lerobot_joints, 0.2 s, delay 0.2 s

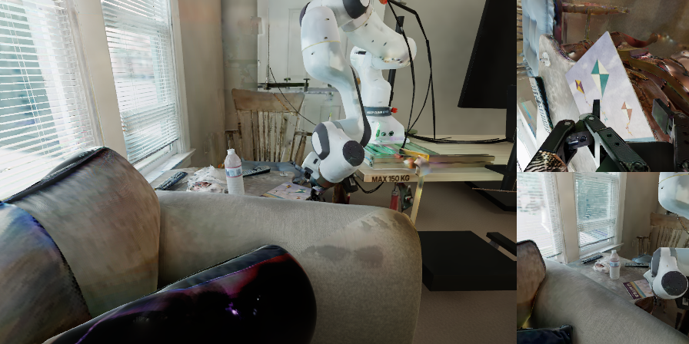R joints 31 55 18 -123 -66 115 94, 289 184 38, 20 -73 -66, -18 63 -75, 62. Camera 491 1132 469, -2 -94 -34, -100 2 0
{"j1.pos": 31.3, "j2.pos": 55.4, "j3.pos": 18.4, "j4.pos": -122.8, "j5.pos": -66.2, "j6.pos": 115.2, "j7.pos": 94.4, "grip.pos": 71}

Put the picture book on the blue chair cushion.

{"j1.pos": 29.9, "j2.pos": 58.6, "j3.pos": 16.6, "j4.pos": -122.1, "j5.pos": -70.3, "j6.pos": 117.9, "j7.pos": 96.9, "grip.pos": 71}
